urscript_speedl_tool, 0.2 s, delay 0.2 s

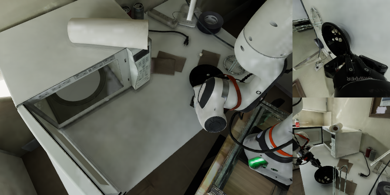R 251 812 447, 9 67 74, -50 67 -55, 10. Camera 864, 0 89 45, 100 0 0

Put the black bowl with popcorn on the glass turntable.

speedl(in_tool([-0.020, -0.041, -0.040, 0.00, 0.00, 0.00]), a=5)
rq_move(254)
